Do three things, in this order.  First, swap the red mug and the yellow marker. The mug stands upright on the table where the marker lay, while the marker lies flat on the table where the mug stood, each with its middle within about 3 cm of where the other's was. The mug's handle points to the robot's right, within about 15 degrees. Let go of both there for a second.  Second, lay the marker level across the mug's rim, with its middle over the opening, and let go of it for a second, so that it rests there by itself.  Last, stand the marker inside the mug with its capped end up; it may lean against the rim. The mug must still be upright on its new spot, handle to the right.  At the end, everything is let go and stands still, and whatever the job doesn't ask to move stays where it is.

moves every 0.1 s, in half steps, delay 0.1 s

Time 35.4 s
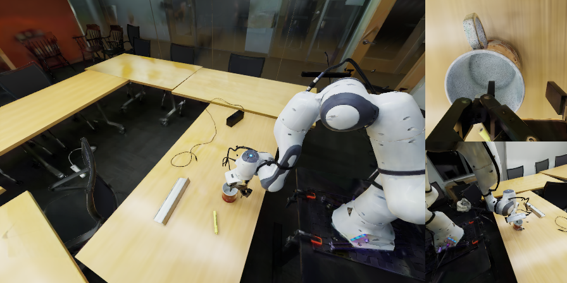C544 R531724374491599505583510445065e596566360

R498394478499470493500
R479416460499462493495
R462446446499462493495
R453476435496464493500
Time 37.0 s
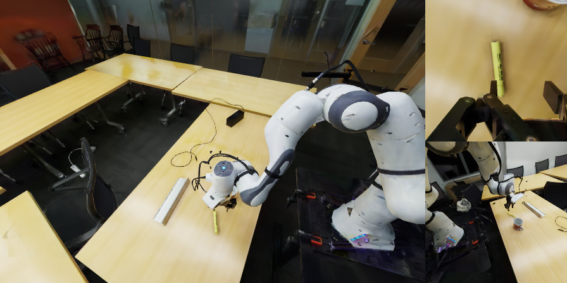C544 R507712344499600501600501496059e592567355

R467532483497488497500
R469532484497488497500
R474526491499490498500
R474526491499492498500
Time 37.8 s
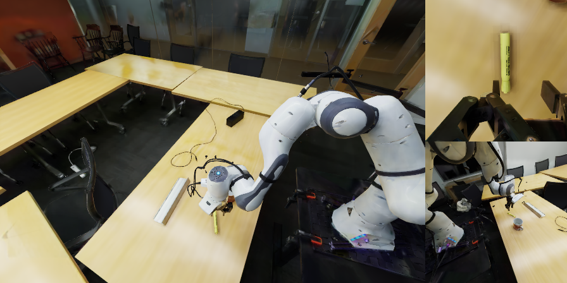C544 R503715341500600500600500502054e588571355

R481522495499492498500
R483520499499494498500
R486518499
R487518500
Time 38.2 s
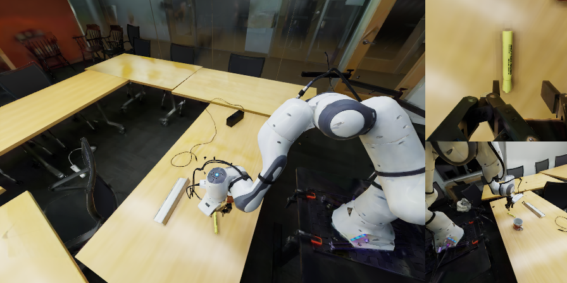C544 R503716340500600500600500503054e587573355

R487516500
R489516499
R492512499
R494508500
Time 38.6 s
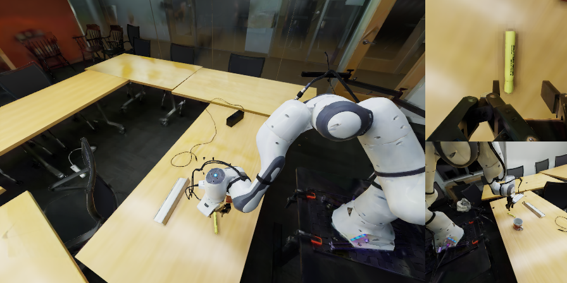C544 R501718340501600500600499505054e587574355

hold
hold
R501496502
R503496500
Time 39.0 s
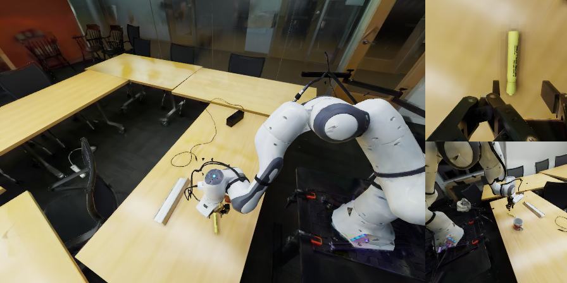C544 R501719340501600500600499506054e586576355

R504496499
R504496499
R504496499
R504496499
R504496499
R504496502
R504496502
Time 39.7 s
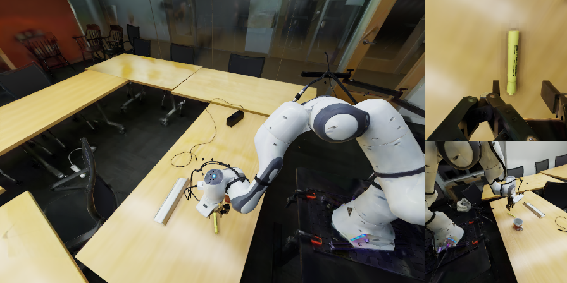C544 R501719340501600500600499505054e586575355

R504496502
R504496502
R503496500
R504496499
R503498500
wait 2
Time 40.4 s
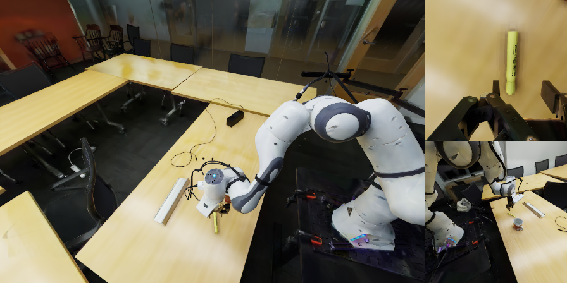C544 R501718340501600500600499505054e586575355

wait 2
R500514500
R498526501
R497550503
R493572501
R487588497497498503500
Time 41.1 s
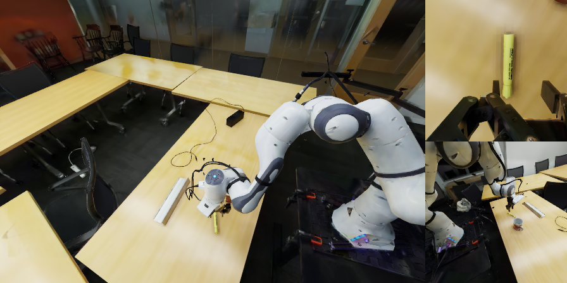C544 R503720341502600501600498505054e585576355

R479592497497498505500
R473578496497498505500
R469570497498498507500
R469560497498498507500
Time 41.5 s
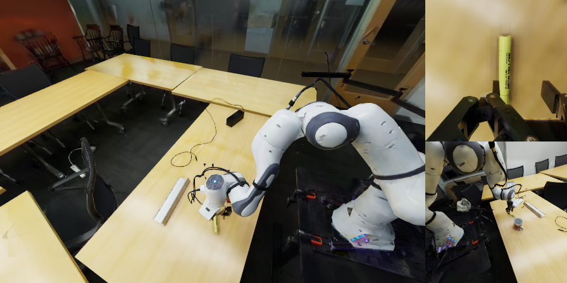C544 R504730341504600501600496505054e582581355

R469552497499498508500
R473548496499498508500
R476546497498498507500
R476542497498498507500
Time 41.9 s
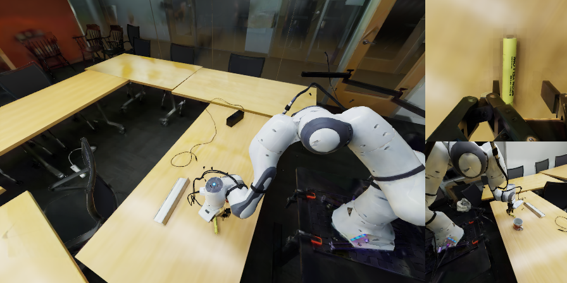C544 R503734341504600501600496506054e580585354

R476540497498500507500
R476538497498498507500
R478536495498498507500
R478534495498498507500
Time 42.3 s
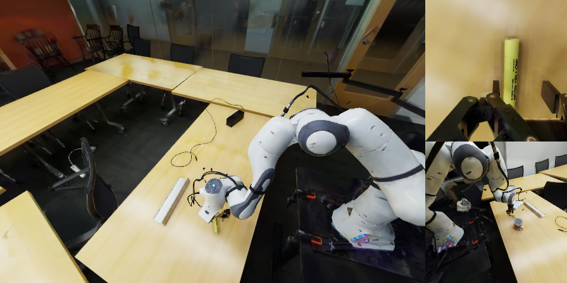C544 R503737342504600500600496506054e579587354

R478532495499498508500
R479530497499498508500
R481526495498498507500
R481524495498500507500
